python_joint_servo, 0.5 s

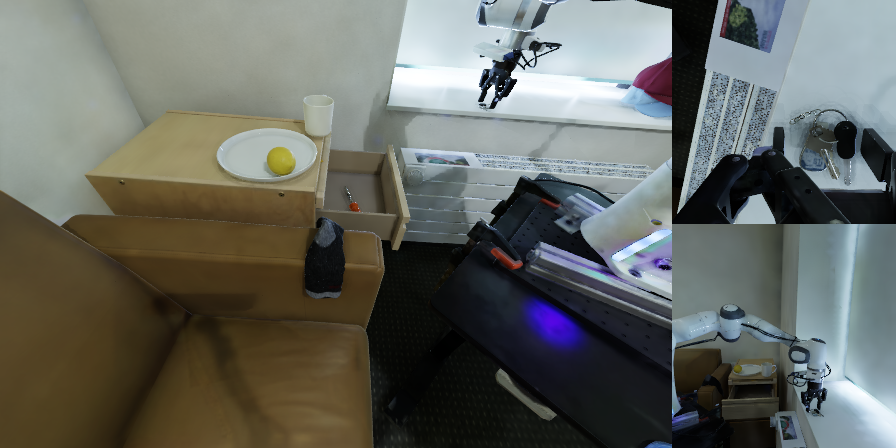R joints -4 72 -61 -83 66 114 40, 471 -511 92, -2 2 -100, 88 -47 -3, 62. Camera 155 574 423, 48 -50 -72, -68 -73 6
arm.servo_j([-0.073, 1.263, -1.071, -1.452, 1.156, 1.988, 0.690])
arm.gripper.move(0.062)

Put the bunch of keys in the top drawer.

arm.servo_j([-0.090, 1.279, -1.060, -1.433, 1.178, 2.015, 0.675])
arm.gripper.move(0.061)
